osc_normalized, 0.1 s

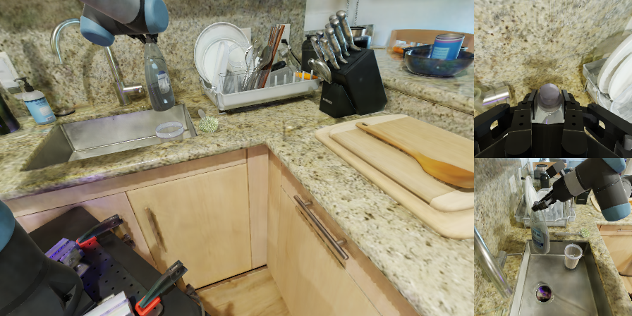R 638 415 429, 65 44 -61, 56 -83 0, 28. Camera 64 -405 509, 66 52 -54, 59 -81 -6

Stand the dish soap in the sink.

[-0.037, -0.018, -0.158, 0.000, 0.000, 0.000, 1.00]
